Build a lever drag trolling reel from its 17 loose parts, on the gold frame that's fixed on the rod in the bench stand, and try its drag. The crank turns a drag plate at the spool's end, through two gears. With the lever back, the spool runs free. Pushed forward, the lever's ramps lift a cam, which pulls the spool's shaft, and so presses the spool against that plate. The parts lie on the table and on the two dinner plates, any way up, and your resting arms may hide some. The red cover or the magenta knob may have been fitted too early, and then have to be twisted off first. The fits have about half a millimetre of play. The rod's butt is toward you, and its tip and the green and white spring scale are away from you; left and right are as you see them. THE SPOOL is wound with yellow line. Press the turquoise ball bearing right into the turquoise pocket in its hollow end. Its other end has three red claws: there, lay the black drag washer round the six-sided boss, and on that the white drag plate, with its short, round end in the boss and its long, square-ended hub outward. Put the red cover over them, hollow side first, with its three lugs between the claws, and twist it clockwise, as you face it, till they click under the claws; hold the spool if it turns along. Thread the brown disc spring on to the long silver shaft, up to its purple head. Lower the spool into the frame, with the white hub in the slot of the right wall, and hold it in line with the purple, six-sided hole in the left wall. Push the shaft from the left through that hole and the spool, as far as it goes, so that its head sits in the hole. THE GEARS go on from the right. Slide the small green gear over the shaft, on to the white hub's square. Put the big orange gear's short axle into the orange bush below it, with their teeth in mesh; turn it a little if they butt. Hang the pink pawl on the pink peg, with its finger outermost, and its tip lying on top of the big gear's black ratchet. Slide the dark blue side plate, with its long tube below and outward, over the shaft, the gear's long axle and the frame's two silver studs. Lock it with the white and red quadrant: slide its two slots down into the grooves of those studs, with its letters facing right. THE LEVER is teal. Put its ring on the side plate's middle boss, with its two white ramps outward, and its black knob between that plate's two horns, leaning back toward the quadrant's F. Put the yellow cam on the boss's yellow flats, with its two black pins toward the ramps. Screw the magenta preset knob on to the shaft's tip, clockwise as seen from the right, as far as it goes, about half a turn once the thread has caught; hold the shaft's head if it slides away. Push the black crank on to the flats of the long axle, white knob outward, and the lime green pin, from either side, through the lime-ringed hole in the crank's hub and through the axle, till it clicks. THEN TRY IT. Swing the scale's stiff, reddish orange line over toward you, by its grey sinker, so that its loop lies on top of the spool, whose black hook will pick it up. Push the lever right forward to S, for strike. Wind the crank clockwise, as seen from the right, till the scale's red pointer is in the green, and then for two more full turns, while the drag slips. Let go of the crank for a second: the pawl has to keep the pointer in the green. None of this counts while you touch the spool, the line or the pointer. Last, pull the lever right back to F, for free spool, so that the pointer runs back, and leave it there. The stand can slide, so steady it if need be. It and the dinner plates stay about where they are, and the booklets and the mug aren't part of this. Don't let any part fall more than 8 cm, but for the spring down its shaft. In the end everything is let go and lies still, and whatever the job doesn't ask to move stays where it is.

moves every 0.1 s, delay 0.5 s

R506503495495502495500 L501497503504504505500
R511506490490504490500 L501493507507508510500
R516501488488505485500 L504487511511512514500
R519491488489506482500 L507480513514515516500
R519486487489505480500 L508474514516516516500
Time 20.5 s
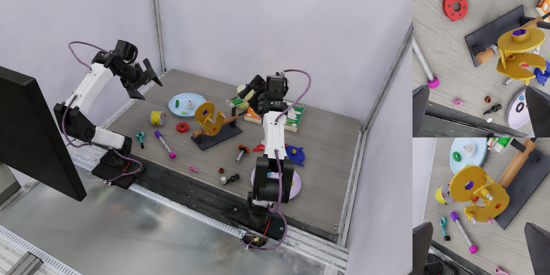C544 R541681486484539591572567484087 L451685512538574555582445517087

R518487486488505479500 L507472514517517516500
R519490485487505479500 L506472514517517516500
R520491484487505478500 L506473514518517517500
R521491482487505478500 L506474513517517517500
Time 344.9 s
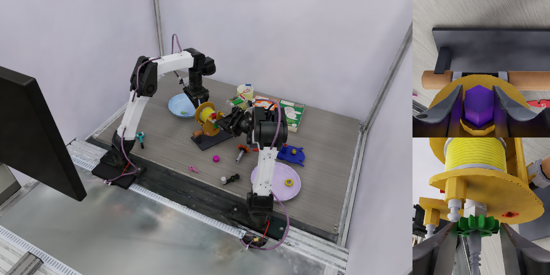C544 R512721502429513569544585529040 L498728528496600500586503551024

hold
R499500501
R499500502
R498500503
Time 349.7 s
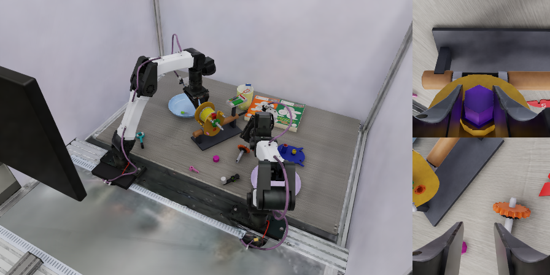C544 R543723482500545589589540480029 L498728528496600500586503551024

R506517502504515491500
R505512503505513492500
R504510502505511494500
R504509501504510495500
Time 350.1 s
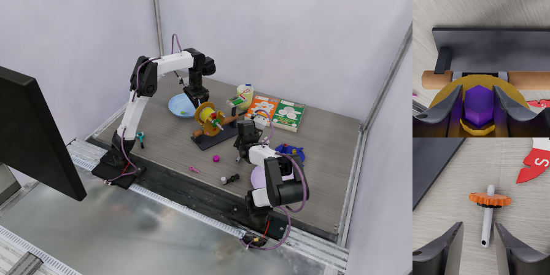C544 R542734480519548586592522467029 L498728528496600500586503551024

R505507500504509496500
R505506499503508496500
R505506499503507496500
R504506499503506496500
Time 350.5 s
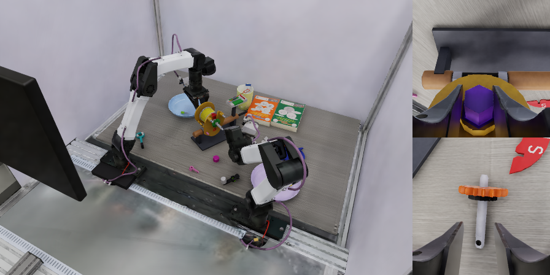C544 R541739480529547583591513461029 L498728528496600500586503551024

R504506499503506496500
R505504500503506497500
R506502499503505498500
R507499500503505499500
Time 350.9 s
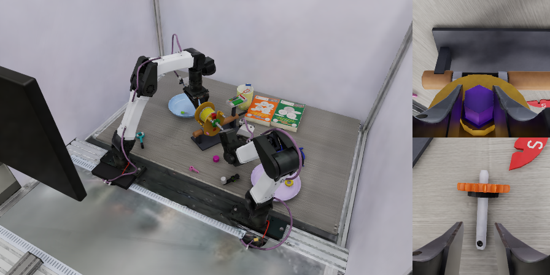C544 R540743480535546582590509457029 L498728528496600500586503551024

R506498499503504499500
R506499499502504499500
R506499499502504499500
R505499499502503499500
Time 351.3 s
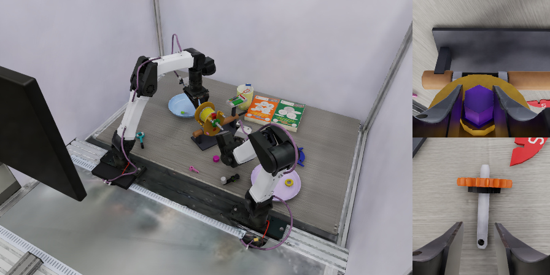C544 R539745480537545581589507456029 L498728528496600500586503551024

R504500499
R503502498
R502502498
R501502499
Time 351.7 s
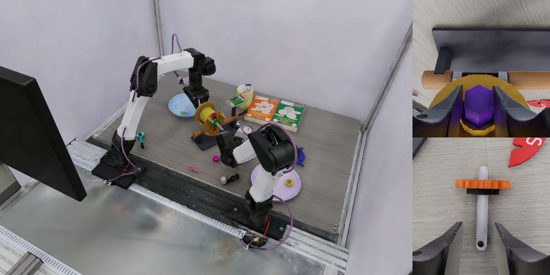C544 R540744480539544581588508454029 L498728528496600500586503551024

hold
hold
R500502506501499500500
R501504513502499500500
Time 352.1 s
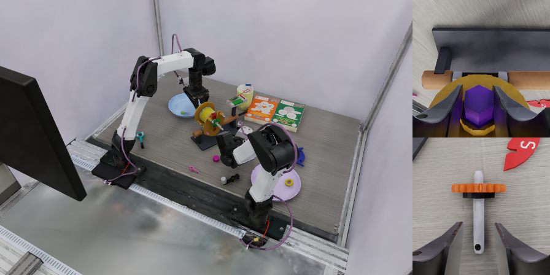C544 R541744480541542581588508452029 L498728528496600500586503551024

R501504513
R503505513
R503503514
R502504513
R502506511
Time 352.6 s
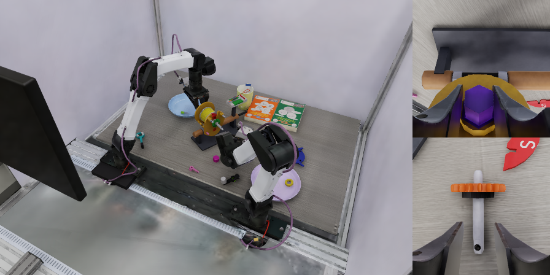C544 R541745481540541582588508452029 L498728528496600500586503551024

R501505509500497500500
R501505508
R502506507498498499500
R502507507498498499500
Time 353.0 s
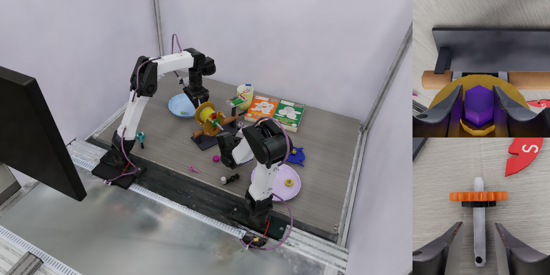C544 R542747483542540581587508451029 L498728528496600500586503551024

R501504506498498500500
R499501506499497500500
R498498507500497501500
R497497507500497501500
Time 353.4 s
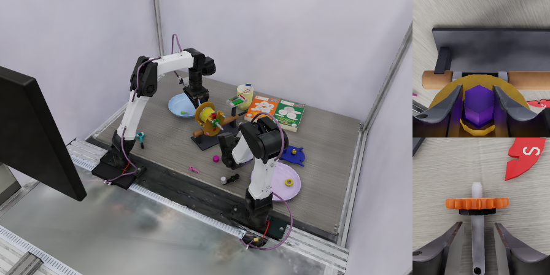C544 R544749485543540581587508451029 L498728528496600500586503551024

R498497506500497501500
R497498505500497501500
R497497505
R497497505
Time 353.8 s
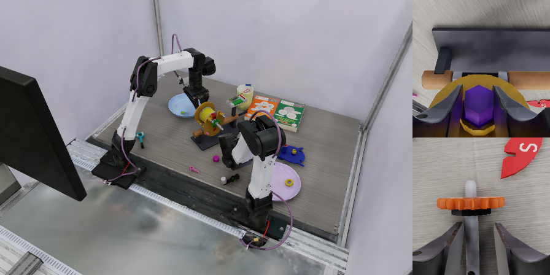C544 R545751485543541580586506450029 L498728528496600500586503551024

R498497504
R499496504
R499496503
R499497503
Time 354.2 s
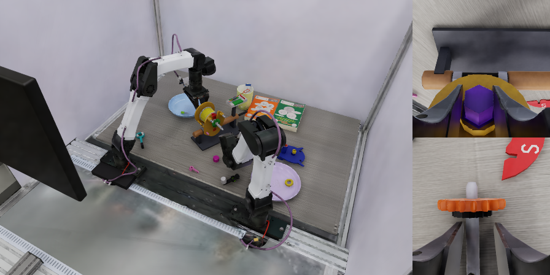C544 R544751486542542581587506451029 L498728528496600500586503551024

R500498501
hold
hold
hold
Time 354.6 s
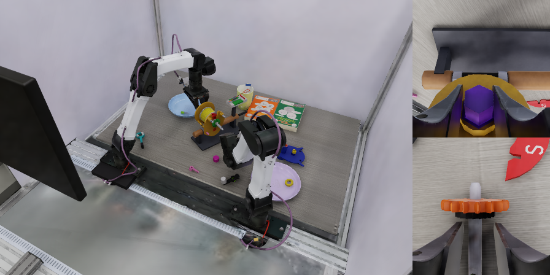C544 R544751486541542581588506453029 L498728528496600500586503551024

R500500500500500500472
R500500500500500500472
R500500500500500500482
R500500500500500500490
R500500500500500500490
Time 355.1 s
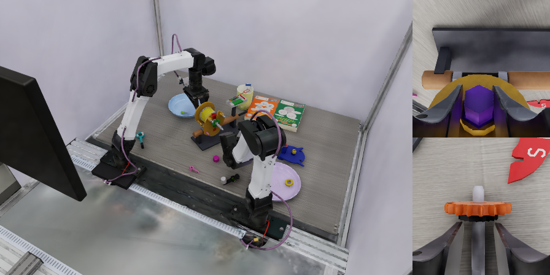C544 R544751487541542581588507453029 L498728528496600500586503551024

R500500500500500500490
hold
hold
hold
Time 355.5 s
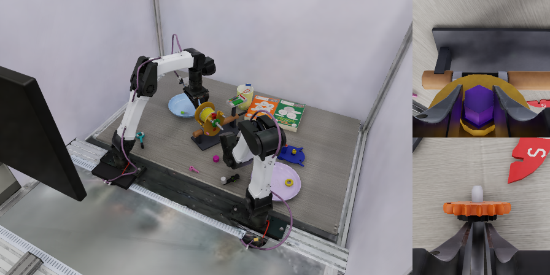C544 R544751487541542581588507453011 L498728528496600500586503551024

hold
R502488493497501496490
R504477487495502492490
R494472479495498487490
R484473472495495483490
R486490471493495483490
R488500470491494479490
R491501471492494476490
R485498472493491474490
R482495474494489473490
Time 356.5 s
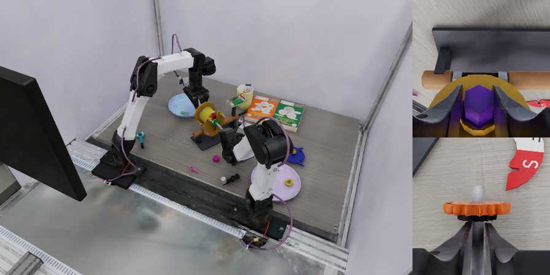C544 R540741485540538584589504456011 L498728528496600500586503551024

R487493480495490473490
R488491484495490472490
R489492489495490472490
R489494491495489471490
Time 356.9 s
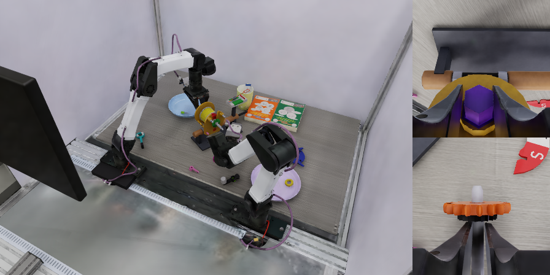C544 R532741477536538585593486467011 L498728528496600500586503551024

R491495495495489470490
R492495498495488470490
R492492504496488471490
R491491509497487472490
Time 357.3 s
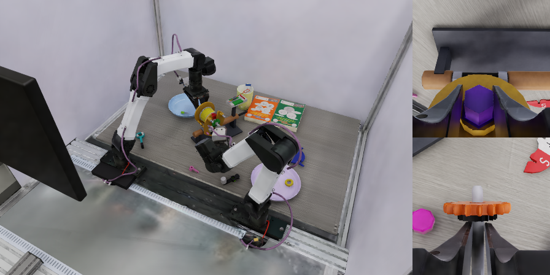C544 R524738473530534589593467482011 L498728528496600500586503551024

R491490514498486473490
R491491517498485474490
R492492521497485474490
R493494525496484475490
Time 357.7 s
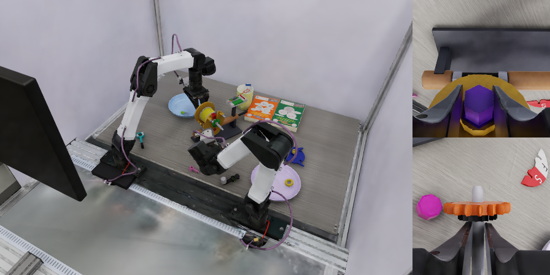C544 R520738473526533591583444497011 L498728528496600500586503551024

R496495529496485475490
R496495532496485476490
R496494533497487481490
R496495530498490485490
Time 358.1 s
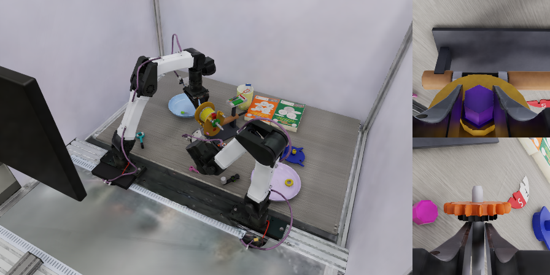C544 R518736476522530593569428507011 L498728528496600500586503551024

R496496526498492489490
R494498517499494493490
R493499514499495495490
R493500512500496497490
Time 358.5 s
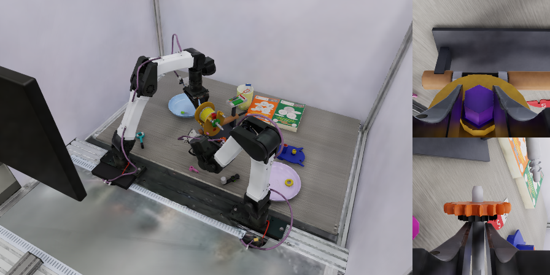C544 R519736485518531593547414520011 L498728528496600500586503551024

R493500513500497498490
R494500513
R494500512500498499490
R494500512
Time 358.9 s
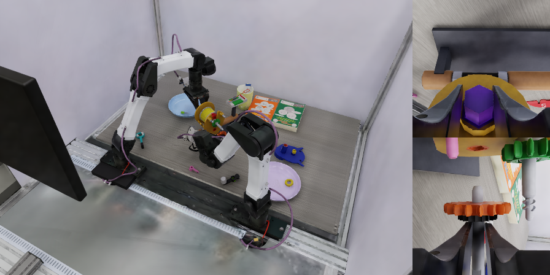C544 R519735491516531594538411523011 L498728528496600500586503551024

R494501511500498499490
R495501508
R496502505
R497502503
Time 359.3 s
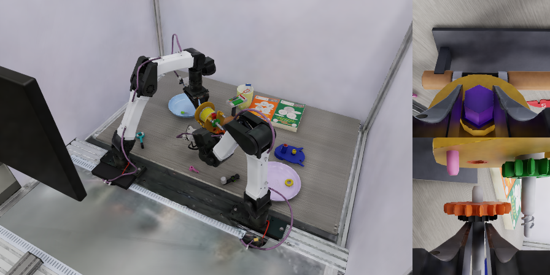C544 R518735494515531594536410524011 L498728528496600500586503551024

R497502503
R497502502
R497502502
R498501502
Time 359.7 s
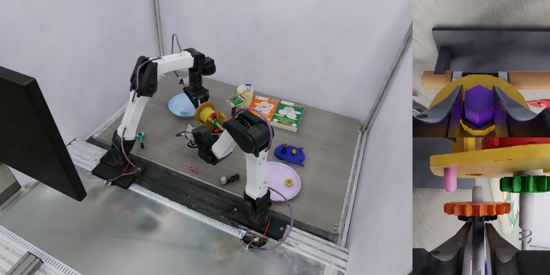C544 R517734496515531594534409524011 L498728528496600500586503551024

R498500502
R499499501
hold
hold
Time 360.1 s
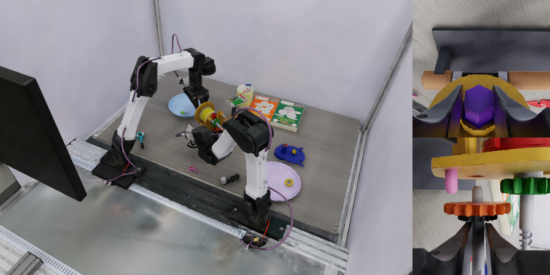C544 R517735496514531594534409525011 L498728528496600500586503551024

hold
R500500501
R500500502
R500500502
